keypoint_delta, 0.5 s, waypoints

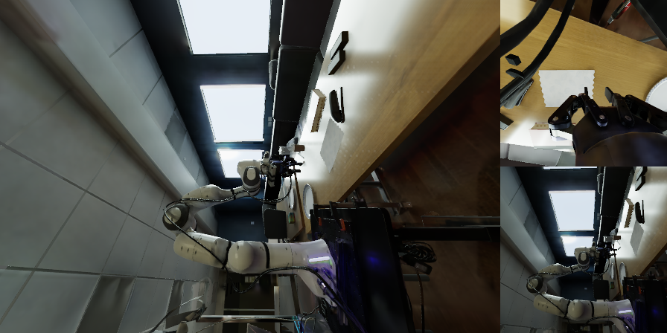R 930 245 -137, 1 100 2, 73 -1 69, 46. Camera 414, 99 -3 -15, 3 100 0

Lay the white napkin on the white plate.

R560595462496499491502501498
